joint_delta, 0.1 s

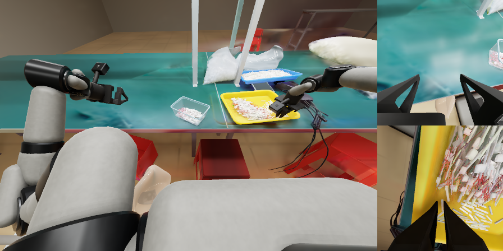R joints -66 62 -67 -72 -11 -25 -68, 503 -390 14, 0 -1 -100, 90 43 0, 12. L joints -3 49 38 -132 36 87 -33, 520 381 133, 69 -15 -70, -21 -98 0, 89. Torso joints 438. Base. Camera 63 63 424, 69 0 -72, -1 -100 -2

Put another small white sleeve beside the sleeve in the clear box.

R500502501499499505504488
